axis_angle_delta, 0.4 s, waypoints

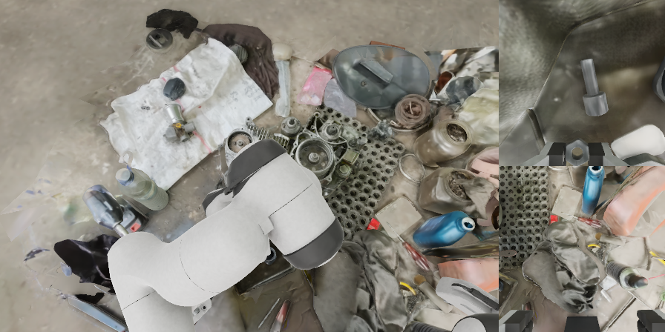R 329 -271 446, 1 -1 -100, 0 -100 1, 77. L 238 211 34, -13 11 -98, -67 -74 1, 16. Camera 145 140 1113, 27 18 -95, 57 -82 0

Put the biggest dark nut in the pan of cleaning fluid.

left position: 0.0 0.1 -0.3; rotation: 0.83 -0.31 0.47 0.3; gripper: 0.2
